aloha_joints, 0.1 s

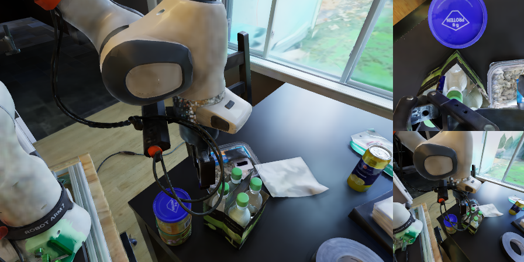R joints -1 -24 -21 -163 -14 140 9, 326 -121 187, -1 0 -100, 34 94 0, 89. Camera 156 -402 593, 38 65 -66, 85 -52 -2
[-0.022, -0.416, -0.374, -2.852, -0.237, 2.448, 0.149, 1.00]

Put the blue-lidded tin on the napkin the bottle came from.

[-0.095, -0.471, -0.404, -2.937, -0.306, 2.494, 0.118, 1.00]
